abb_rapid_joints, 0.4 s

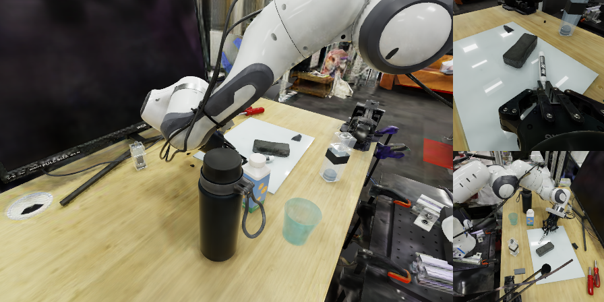R joints 16 65 -2 -64 -25 85 -28, 572 22 18, -52 -59 -61, -75 66 0, 14. Camera 301 555 448, 44 -70 -55, -83 -56 5
MoveAbsJ [15.8,65.4,-1.8,-63.5,-24.8,84.5,-28.3], vmax, fine, tool0;
g_MoveTo 13.8;

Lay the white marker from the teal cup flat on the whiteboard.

MoveAbsJ [15.6,65.2,-1.5,-63.8,-25.0,84.3,-28.6], vmax, fine, tool0;
g_MoveTo 39.9;
